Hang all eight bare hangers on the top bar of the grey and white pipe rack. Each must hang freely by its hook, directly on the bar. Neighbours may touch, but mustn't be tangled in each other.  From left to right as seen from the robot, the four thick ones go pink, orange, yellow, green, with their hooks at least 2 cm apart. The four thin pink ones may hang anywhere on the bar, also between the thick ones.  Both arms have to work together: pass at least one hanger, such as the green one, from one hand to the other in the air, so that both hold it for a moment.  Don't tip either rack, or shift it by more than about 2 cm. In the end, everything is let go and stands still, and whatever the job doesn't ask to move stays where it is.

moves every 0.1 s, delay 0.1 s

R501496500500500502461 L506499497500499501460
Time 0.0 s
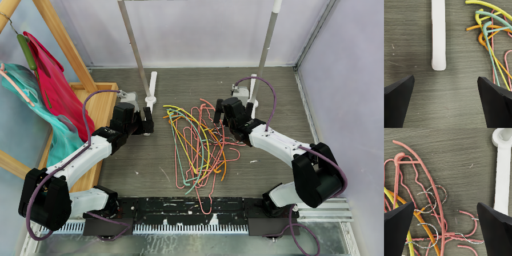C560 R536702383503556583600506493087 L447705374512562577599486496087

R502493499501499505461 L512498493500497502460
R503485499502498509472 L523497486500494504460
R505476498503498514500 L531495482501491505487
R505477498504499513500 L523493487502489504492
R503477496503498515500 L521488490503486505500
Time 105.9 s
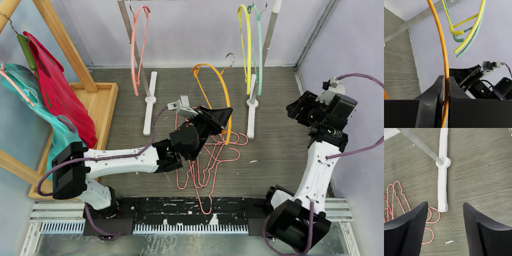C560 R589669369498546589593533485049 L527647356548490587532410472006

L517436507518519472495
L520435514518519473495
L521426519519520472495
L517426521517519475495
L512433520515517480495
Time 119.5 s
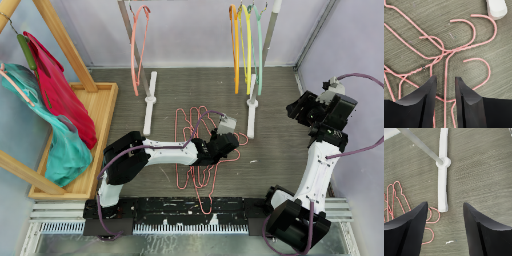C560 R589669369498546589593533485049 L530716356534560572590499457025

hold
hold
hold
hold
hold
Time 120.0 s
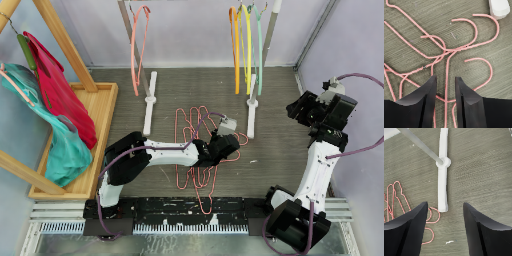C560 R589669369498546589593533485049 L529717356533560573591501458025

hold
hold
hold
hold
hold
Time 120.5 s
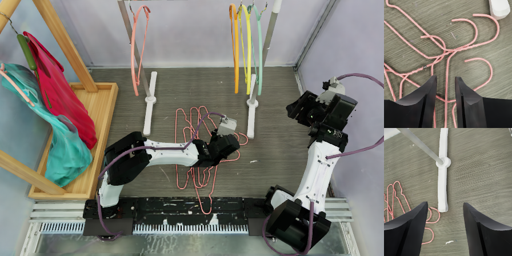C560 R589669369498546589593533485049 L529717356533560573591501458025

hold
hold
L500511500
L500520500499501500500
L500526500
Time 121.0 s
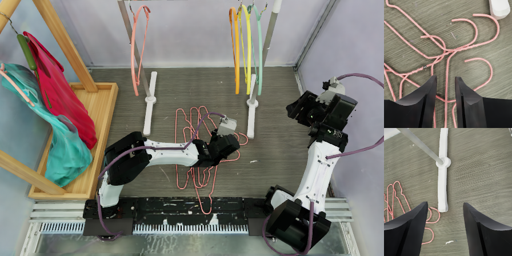C560 R589669369498546589593533485049 L529717356533559573591501458025

L498523499
L496523499
L497521499
L497520499
L496521498
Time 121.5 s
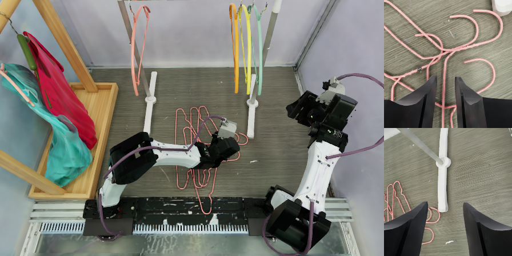C560 R589669369498546589593533485049 L530722357533559573591501458025

L495520498
L495519498
L495516498
L495516498
L495517498
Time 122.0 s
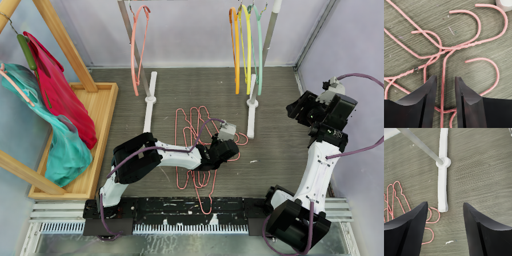C560 R589669369498546589593533485049 L531727357533559574591500458025

L495515498
L494513498
L493511498
L494510498
L493510498
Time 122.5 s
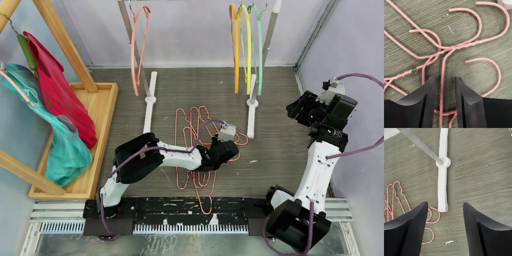C560 R589669369498546589593533485049 L531728357534559574591500458025

L493510497
L493510498
L493510498
L494510498
L494510497
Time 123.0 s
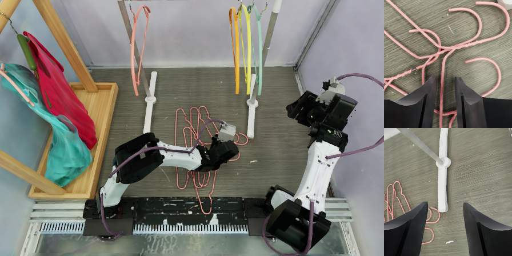C560 R589669369498546589593533485049 L531728357534559574591500458025

L494510497
L494510498
L493510498
L493510498
L494510497
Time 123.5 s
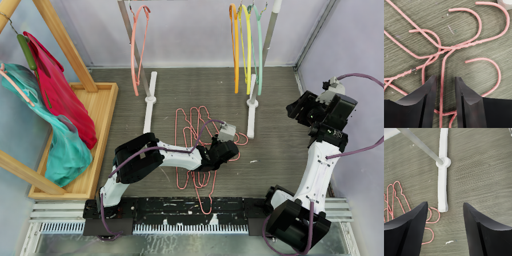C560 R589669369498546589593533485049 L531728357534559574591500458025

L494510497
L494510497
L493510498
L493510498
L494509498
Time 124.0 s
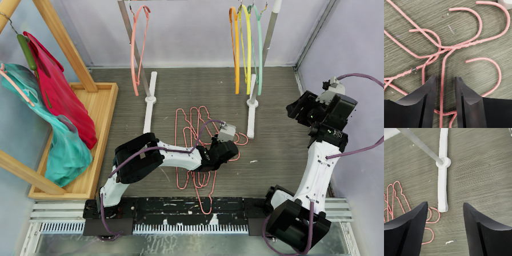C560 R589669369498546589593533485049 L530729357534559574591500458025

L497506498
L497506498
L497506498
L497506498
L497506498
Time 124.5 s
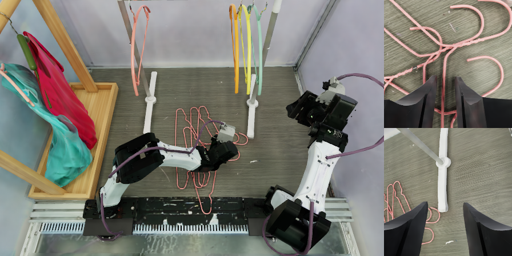C560 R589669369498546589593533485049 L530729356533559573591501458025

L497506498
L497506498
L498504498
L500502499
hold
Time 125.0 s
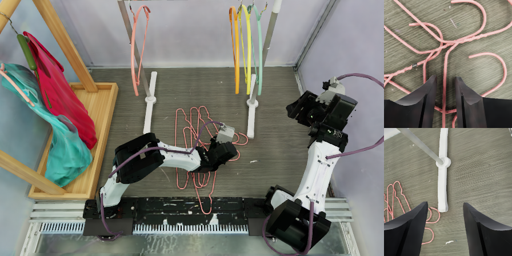C560 R589669369498546589593533485049 L529730356533560573591501458025

hold
hold
hold
hold
hold
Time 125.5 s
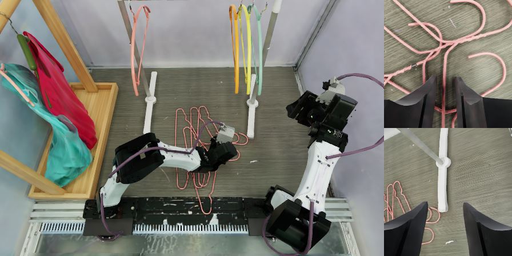C560 R589669369498546589593533485049 L530730356534560572591500458025

hold
hold
hold
hold
hold
L500500500501501500476
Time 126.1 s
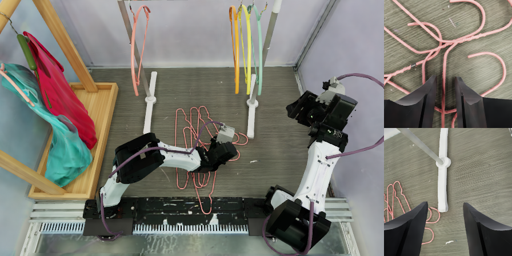C560 R589669369498546589593533485049 L530731356534560572590500457025

L499500500501501500476
L499500500500500500485
hold
hold
hold
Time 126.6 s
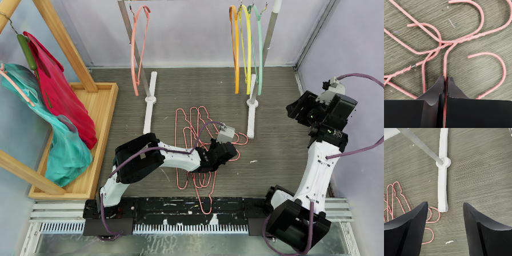C560 R589669369498546589593533485049 L530731356535560572590501457003

L497494498500499500498
L494489497501498499498
L493486497
L491484498
L492478499
L493472500
L495460500501498498498
L497449500501498497498
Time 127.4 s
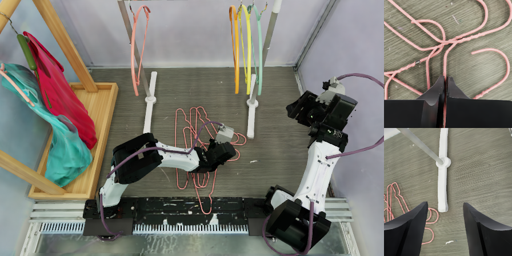C560 R589669369498546589593533485049 L528730355533561572590502457003

L500434498502498493498
L504423497503499489498
L505418492504500483498
L506419487505501478498
L505431484504501478498
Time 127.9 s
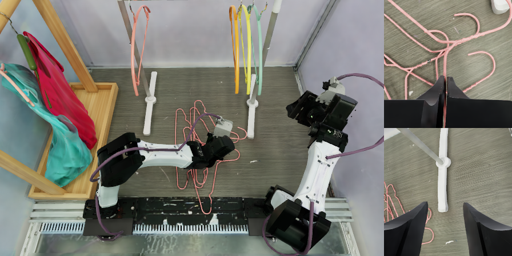C560 R589669369498546589593533485049 L526713354537558573590498457003

L503446482503502479498
L503465488502501485498
L504477493501500489498
L505481497501500492498
L505482497500500492498
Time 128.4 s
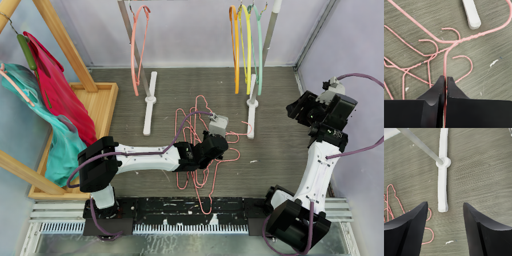C560 R589669369498546589593533485049 L526700350546550574588487455003

L504483497500500493498
L504483497501500493498
L504483498501500493498
L504483498501500493498
L503483498501500494498
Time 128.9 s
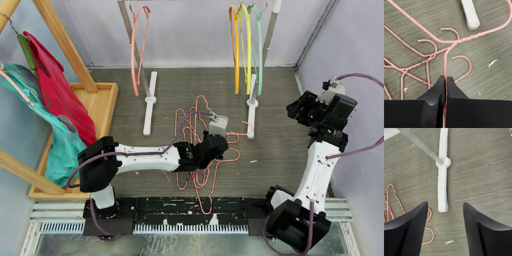C560 R589669369498546589593533485049 L527700350546549574588486455003

L503483498501500494498
L503484497501500494498
L503484498501500494498
L503484497501500494498
L503484497501500494498
L503484497501500494498
L503484497501500494498
L503484497501500494498
L503484498501500494498
L502486499501499495498
L502491500500499496498
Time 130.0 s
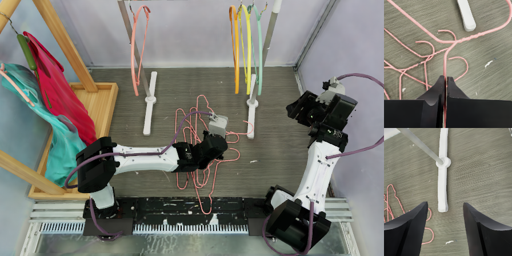C560 R589669369498546589593533485049 L527698349548547574587483454004

L501496500
L500499500
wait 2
L500492498
L499486495
L498474490501500495498
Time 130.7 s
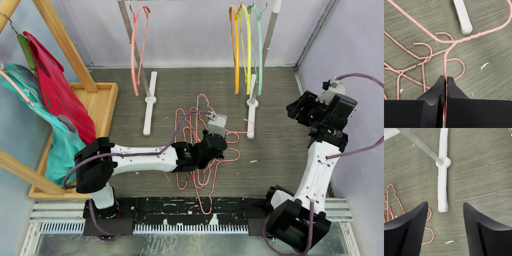C560 R589669369498546589593533485049 L528696349549546574587481454004

L497463486502501491498
L496456485504501484498
L493457485504500480498
L494464489504500478498
L497465493505500476498
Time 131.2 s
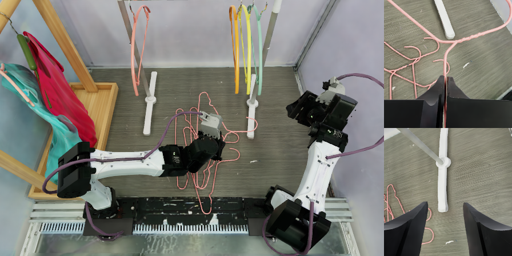C560 R589669369498546589593533485049 L527684343557538573582471451004

L499463497505500474498
L500459499505500472498
L502454503504501470498
L503450505504502469498
L502448512504503469498
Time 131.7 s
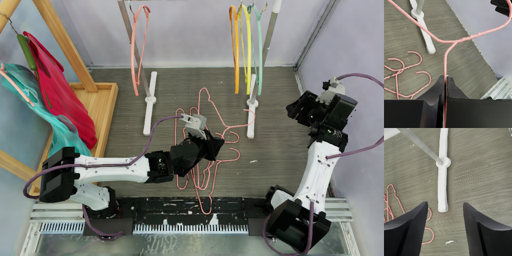C560 R589669369498546589593533485049 L525672340566515574569450448004

L501448516503503470498
L498445525503503470498
L497443528502504470498
L495441531502505470498
L493438534502506470498
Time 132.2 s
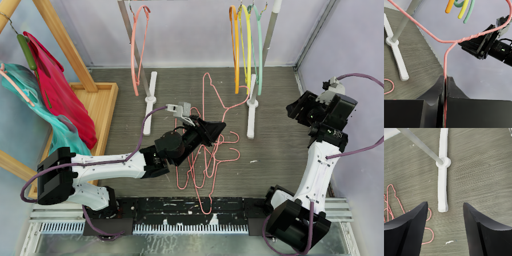C560 R589669369498546589593533485049 L523655348567490574548431447004

L495433537502507471498
L498429540502508471498
L506432545502509473498
L512441547502510475498
L520452551501510480498
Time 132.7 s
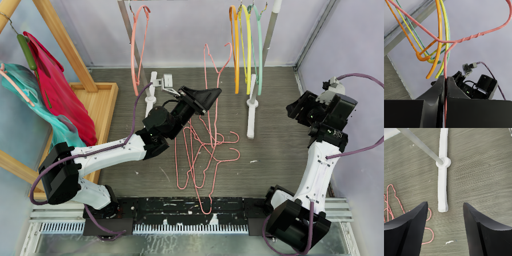C560 R589669369498546589593533485049 L519632365560467573521419445004

L523458553501510482498
L520467544501509487498
L515475533501507492498
L510484523501506496498
L509488517501505498498
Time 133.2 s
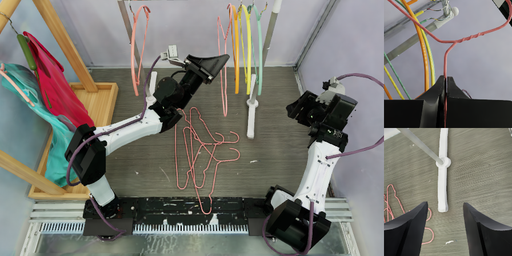C560 R589669369498546589593533485049 L524619383557455569502417444004

L508494517500504500498
L508500518
L508504518498502502498
L508504518498501502498
L507504517
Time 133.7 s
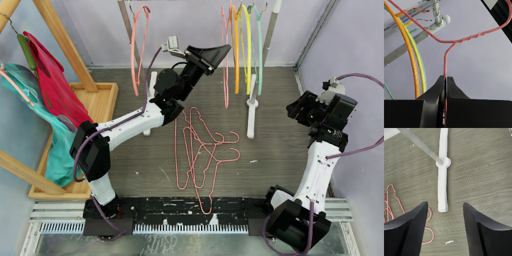C560 R589669369498546589593533485049 L524614386557452567497418443004

L507503517499501503498
L506504516499501503498
L505504515499501503498
L506506513499501503498
L506507511499501503498
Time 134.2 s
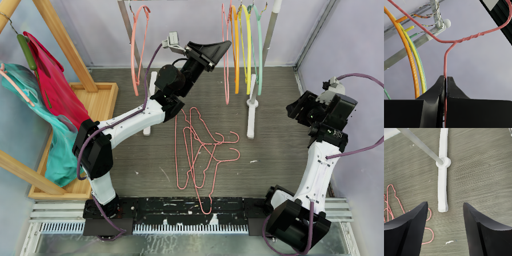C560 R589669369498546589593533485049 L525613389556452567497418443004

L506507510499501503498
L506507510499501503498
L506507510
L505507510
L505506510
L505506510
L505506510
L505506510
L505506510
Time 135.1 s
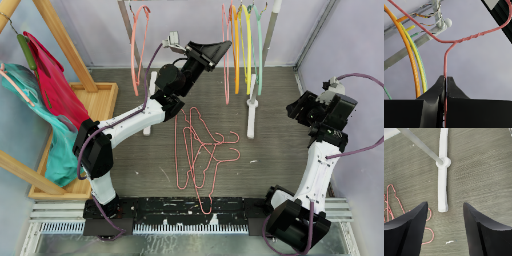C560 R589669369498546589593533485049 L525613389557452567497417444004

L504506509
L504505507
L503504506
L503504505
L502504504
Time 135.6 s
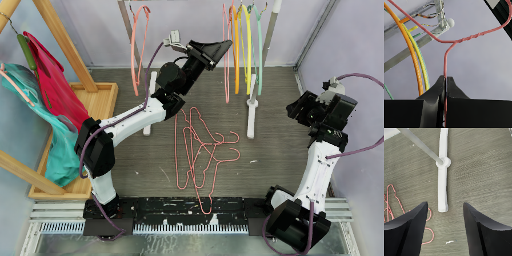C560 R589669369498546589593533485049 L526614391558453567498417444004

L502503504
L502503504
L502503504
L502503504
L502503504
L502503504
L501502502
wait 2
